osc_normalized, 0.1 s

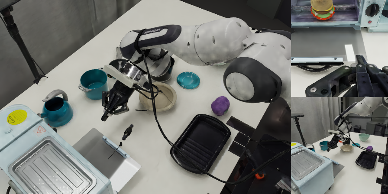R 700 88 98, 7 84 -54, 100 -9 0, 0. Camera 234 477 947, 37 -51 -78, -81 -58 0

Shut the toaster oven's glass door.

[0.008, -0.010, -0.003, 0.000, 0.000, 0.000, 1.00]
